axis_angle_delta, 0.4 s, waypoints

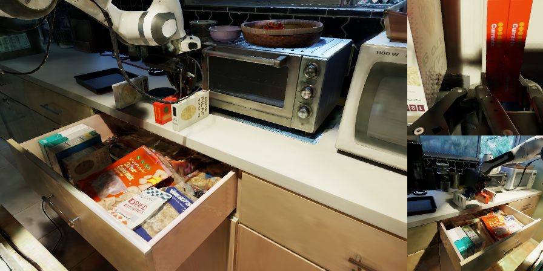R 750 47 315, 17 -1 -98, 5 100 0, 35. Camera 31 -589 673, 69 53 -49, 60 -80 -3

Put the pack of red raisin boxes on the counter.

position: -0.1 -0.2 -0.2; gripper: 5.3
